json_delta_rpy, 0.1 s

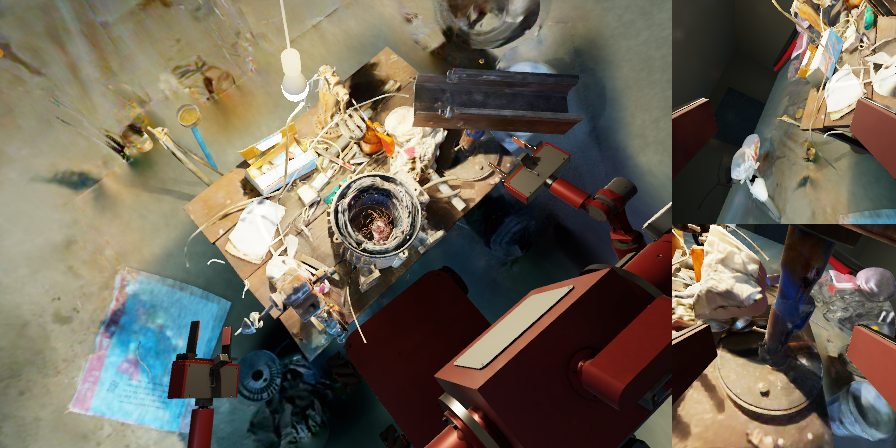R 390 -427 172, 93 0 -37, 11 -96 28, 92. L 468 488 245, 80 -59 -11, -37 -34 -86, 92. Camera 267 279 1187, 23 -18 -96, -61 -79 0

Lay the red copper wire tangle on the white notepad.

{"left": {"position": {"x": 4.8, "y": -7.4, "z": 6.3}, "rotation": {"roll": 2.7, "pitch": -0.6, "yaw": -6.2}, "grip": 0.99}}
